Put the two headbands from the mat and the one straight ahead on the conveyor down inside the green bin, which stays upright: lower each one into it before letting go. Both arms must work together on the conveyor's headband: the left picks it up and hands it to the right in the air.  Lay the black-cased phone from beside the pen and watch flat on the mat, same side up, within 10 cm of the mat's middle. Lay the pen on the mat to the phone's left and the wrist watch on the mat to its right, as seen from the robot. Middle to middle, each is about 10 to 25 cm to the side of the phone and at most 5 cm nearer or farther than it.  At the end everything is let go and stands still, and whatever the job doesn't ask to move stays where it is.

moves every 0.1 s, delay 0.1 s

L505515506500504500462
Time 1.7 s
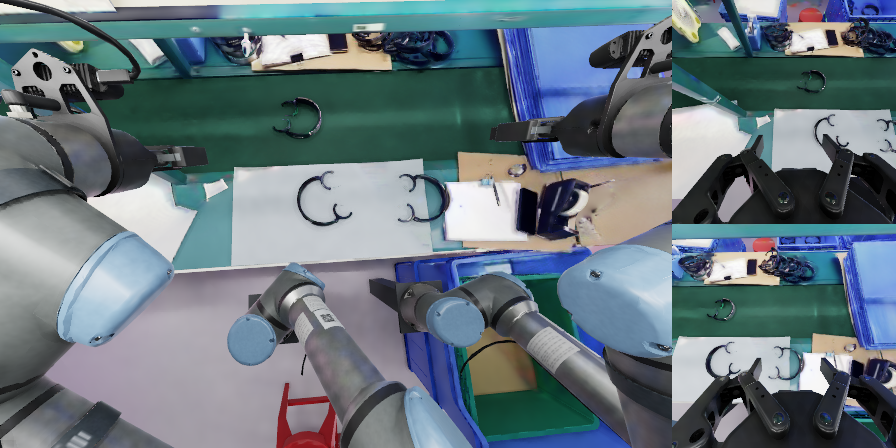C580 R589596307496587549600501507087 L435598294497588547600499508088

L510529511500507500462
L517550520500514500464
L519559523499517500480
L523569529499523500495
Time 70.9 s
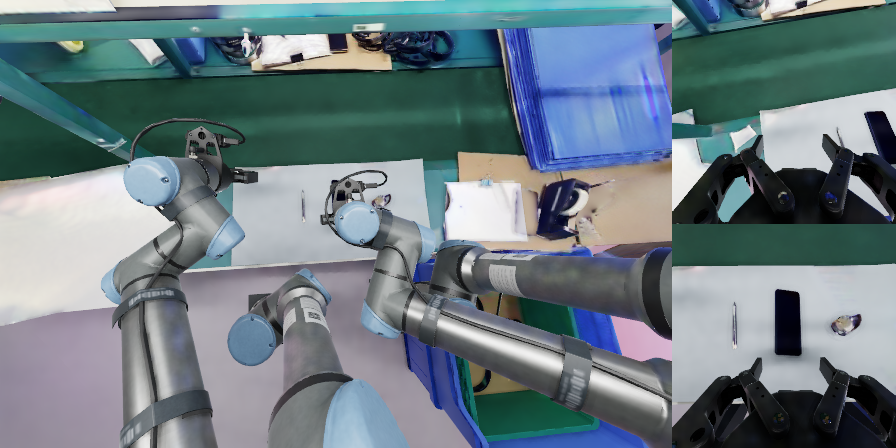C580 R515673283499597524600499506086 L437657312504590543599501489088

R500481500
R500492500
hold
hold
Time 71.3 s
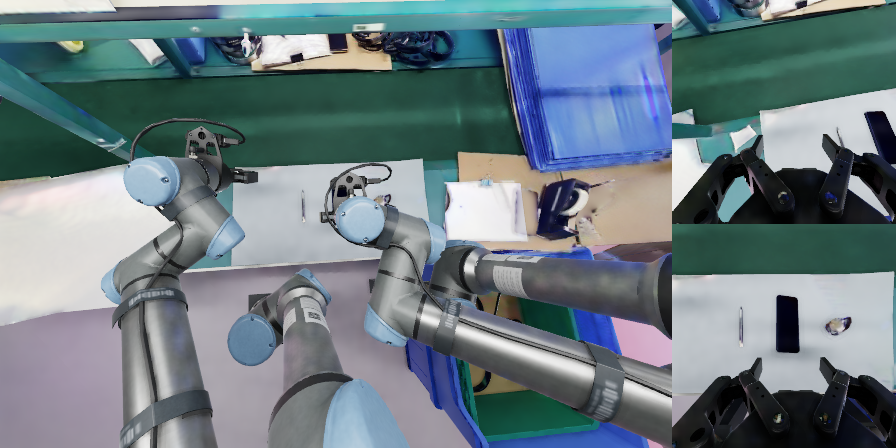C580 R515667283499597525600500506086 L437657312504590543599501489088

hold
hold
hold
hold
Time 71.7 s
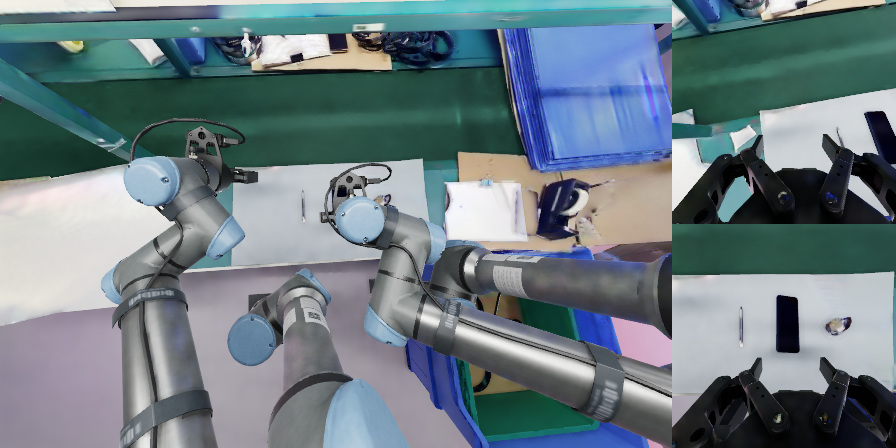C580 R515667283499597525600500506086 L437657312504590543599501489088

hold
hold
hold
hold
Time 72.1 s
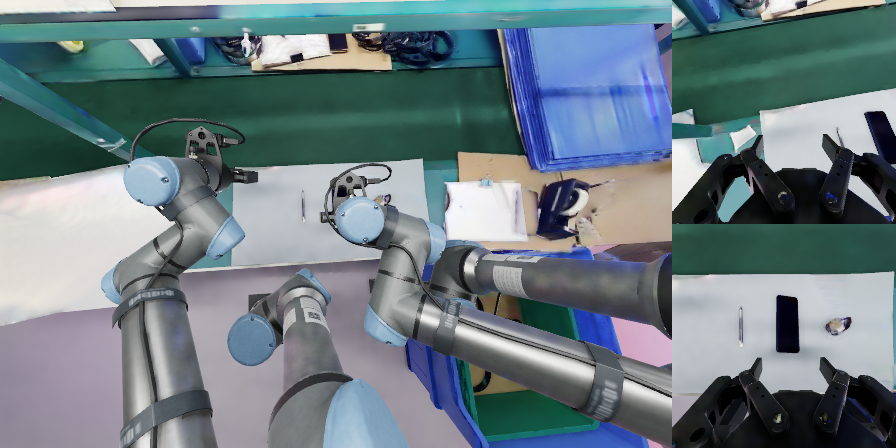C580 R515667283499597525600499506086 L437657312504590543599501489088

hold
hold
hold
hold
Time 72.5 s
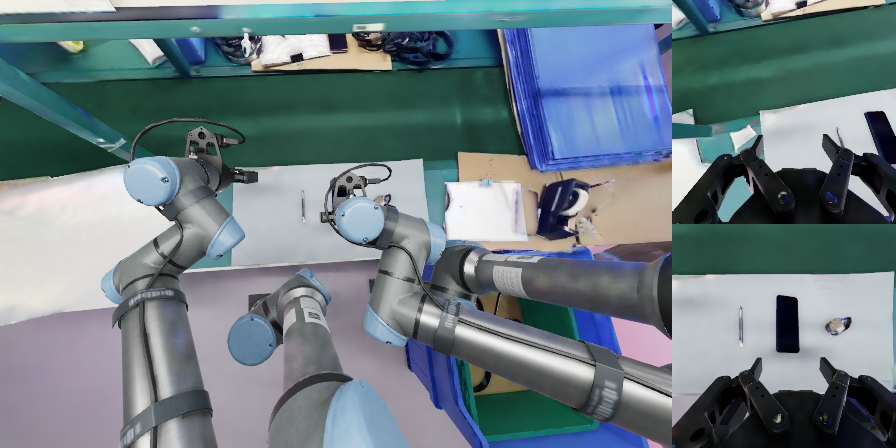C580 R515667283499597525600499506086 L437657312504590543599501489088

done
